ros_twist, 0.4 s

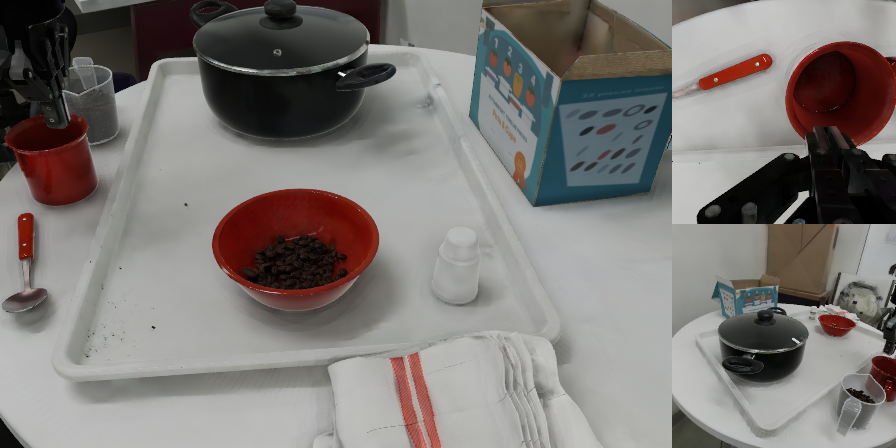R 354 -31 107, -3 1 -100, 5 100 1, 7. Camera 621 -675 442, 6 78 -62, 100 -7 0

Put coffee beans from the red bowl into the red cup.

twist: {linear: {x: -0.034, y: 0.019, z: -0.058}, angular: {x: 0.00, y: -0.01, z: 0.05}}
gripper: {position: 0.000}
